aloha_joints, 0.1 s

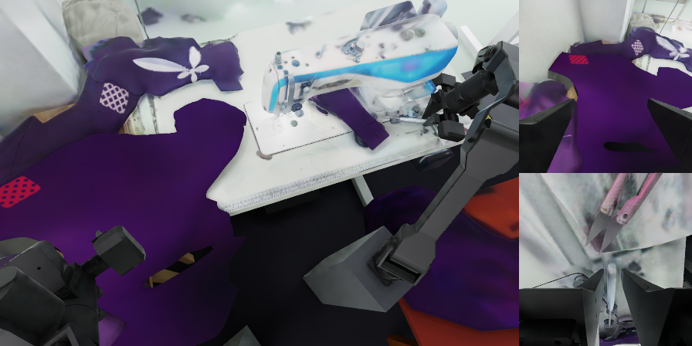R joints -67 133 107 -70 -13 66, 205 -602 16, 18 18 -97, -73 69 -1, 20. L joints 0 69 73 -43 0 0, 351 229 278, 77 -1 -63, -1 -100 0, 86. Camera 135 42 755, 29 -23 -93, -62 -79 0
[0.001, 1.208, 1.276, -0.756, 0.008, 0.003, 0.99, -1.166, 2.318, 1.870, -1.221, -0.234, 1.150, 0.23]

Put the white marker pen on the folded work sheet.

[0.001, 1.208, 1.276, -0.756, 0.008, 0.003, 0.99, -1.165, 2.318, 1.867, -1.216, -0.234, 1.150, 0.06]
